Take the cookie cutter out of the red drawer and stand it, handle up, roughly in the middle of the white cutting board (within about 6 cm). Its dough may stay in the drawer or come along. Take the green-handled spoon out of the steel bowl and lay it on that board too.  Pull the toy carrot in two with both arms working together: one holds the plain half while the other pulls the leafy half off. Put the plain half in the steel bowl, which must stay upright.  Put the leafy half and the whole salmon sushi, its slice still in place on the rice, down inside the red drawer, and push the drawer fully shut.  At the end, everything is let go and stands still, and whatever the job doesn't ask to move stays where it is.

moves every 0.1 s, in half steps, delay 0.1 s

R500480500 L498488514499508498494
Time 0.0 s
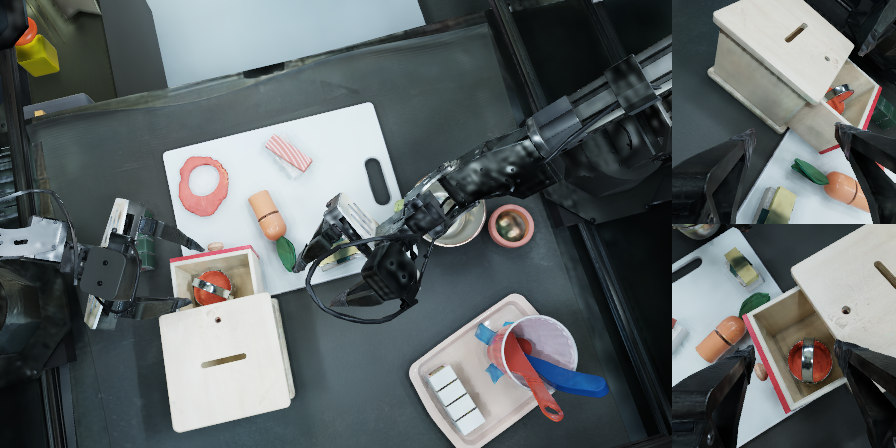C577 R454660270576564493478515404061 L493663266426545451434457561062

R499460502 L498474529497516495494
R503460505502504513494 L505472547498526487489
R504474509504508528494 L510472559497534480491
R504488509508510538488 L519482566496538476495
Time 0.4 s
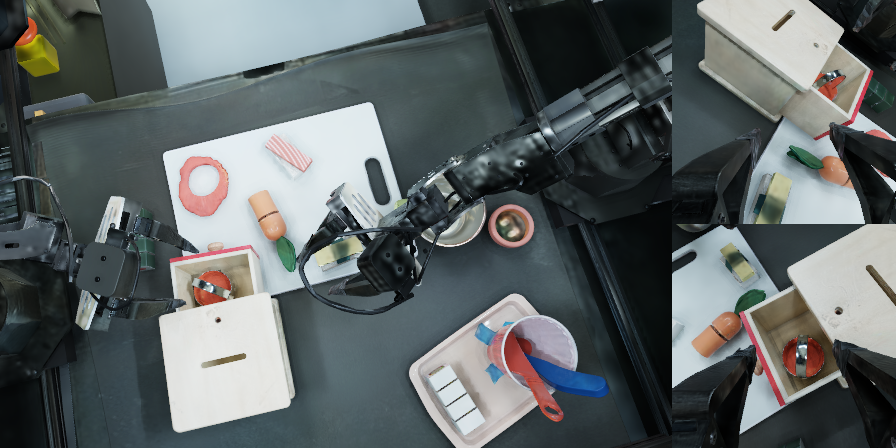C577 R452657269570571490477509403056 L495662272424552460438461568049

R503494511509512540488 L526490568495538474500
R504498514509512540488 L536496564493536473500
R506498516507512540488 L540498563494536471500
R506498514506510539488 L546500557494536471500
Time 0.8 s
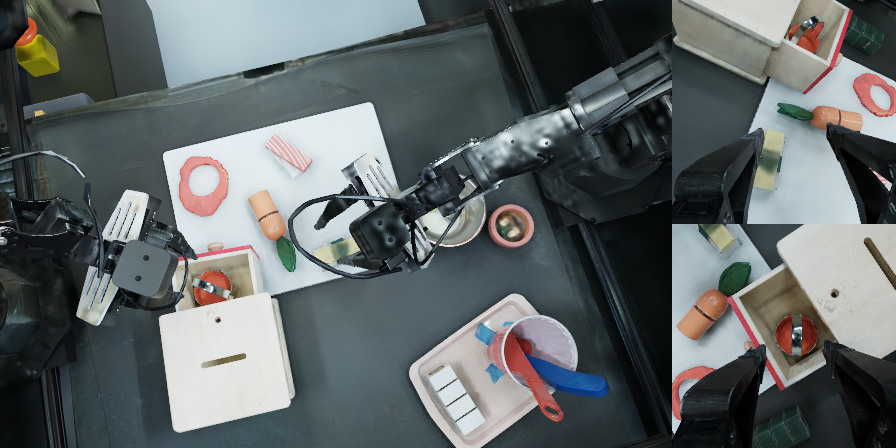C577 R452659270547588487469503405039 L501662283428565475448473581048

R505498512504510538488 L551500554494536471500
R507496510505508526488 L557502549494534469500
R507494510505506518488 L561502549494532469500
R510490509505502505488 L567504544494532469500
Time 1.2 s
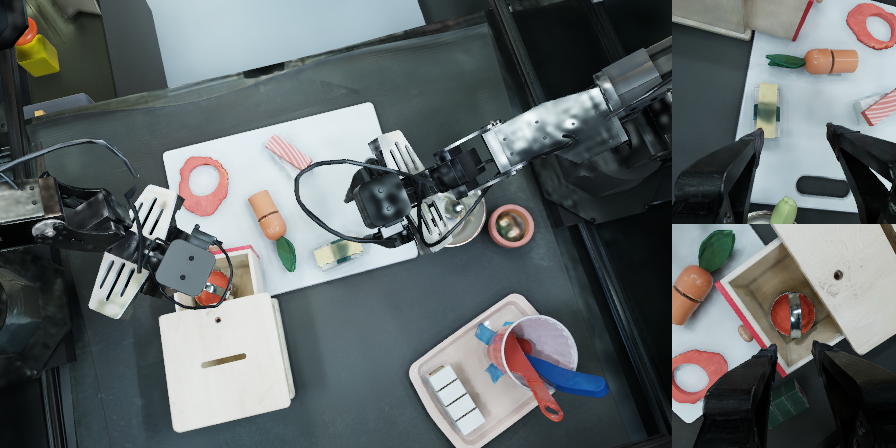C577 R451660271527595486465496406022 L511663291438577487461484591048

R510486507502500499488 L569502536492532469500
R511486505503500497490 L545498523495520480500
R511486505504500495492 L543498518497516482500
R511486505504502495495 L541498516497516482500
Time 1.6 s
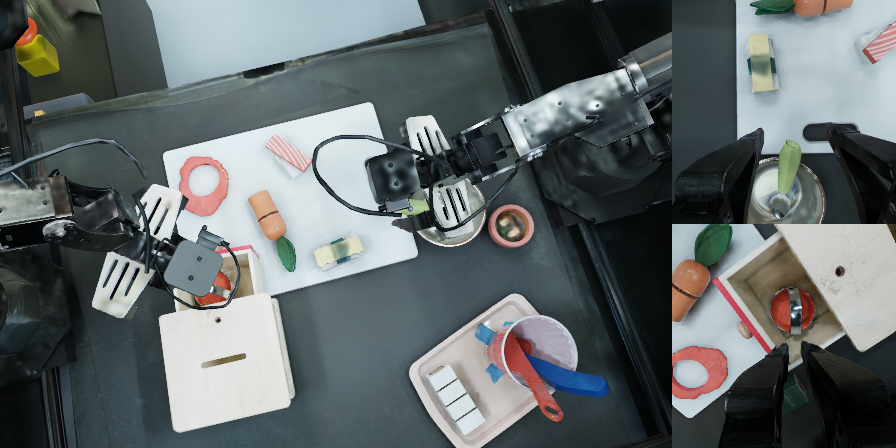C577 R451660271525596487465496406004 L520664295449586492472492596048

R509488505 L543498516495518482500
R505490504 L531498515497514489500
R503494503 L525498513496512491500
R502496501 L522498510498510491500
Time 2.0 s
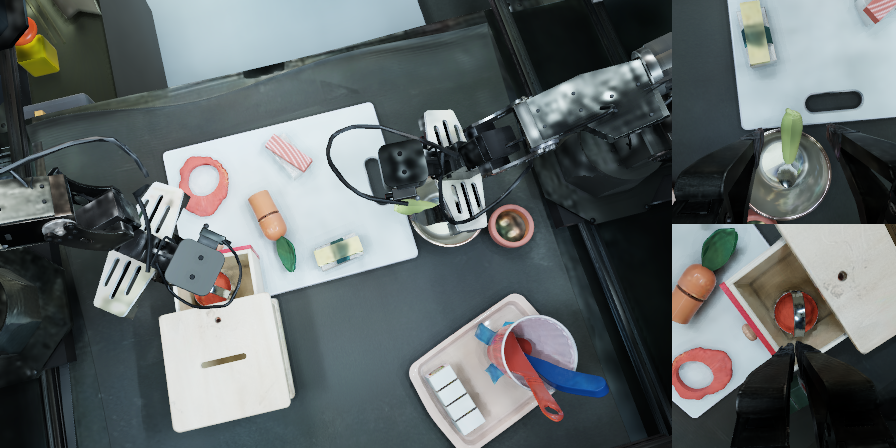C577 R452659272526596488465497406000 L527664297457590494478496598048

R502496501 L521498508498508491500
L517496507498508493500
L517496507498508493500
L516498509498508493500
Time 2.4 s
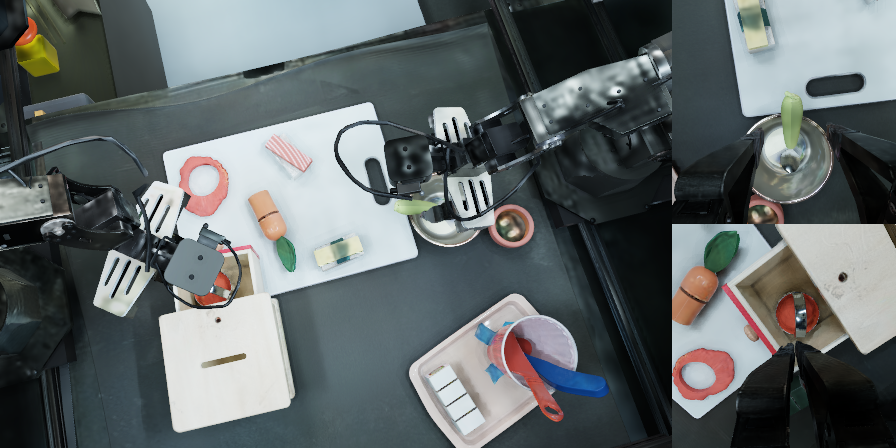C577 R453659272527596488464498407000 L530664297461592494482499598048

L514498508500508494500
L510498507499506496500
L503496505
L499496504
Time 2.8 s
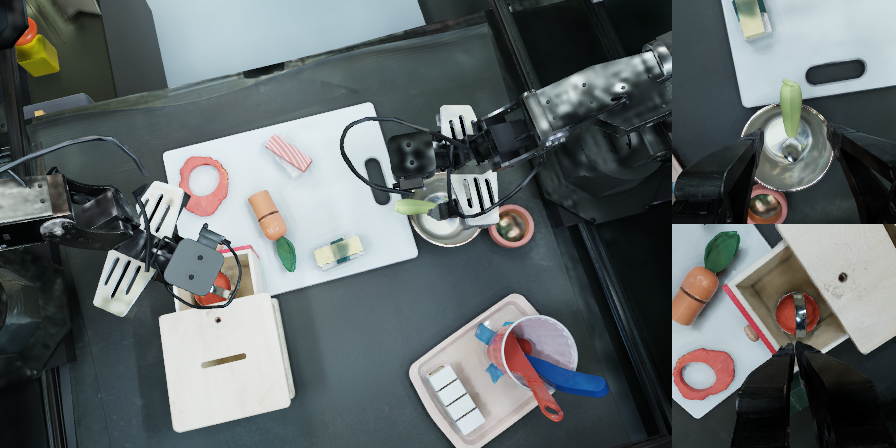C577 R453659272527596488464498407000 L533664298464593494485500599048

L499496504
L498496506
L497496503
L497498503
hold
